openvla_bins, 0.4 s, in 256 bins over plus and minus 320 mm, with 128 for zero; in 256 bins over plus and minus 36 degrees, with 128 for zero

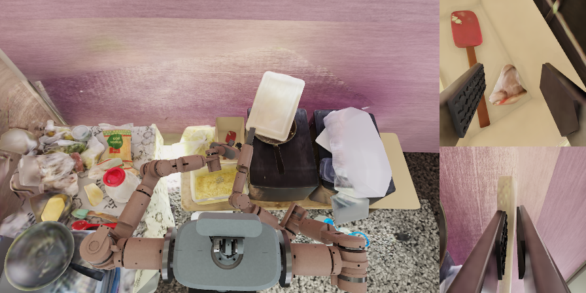R 150 -71 1216, 26 -94 23, -10 -27 -96, 7. L 83 19 1535, 38 -1 93, 86 38 -35, 50. Camera 1506, 0 -48 -88

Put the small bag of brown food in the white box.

128 128 128 128 128 128 0 123 124 127 128 126 126 156
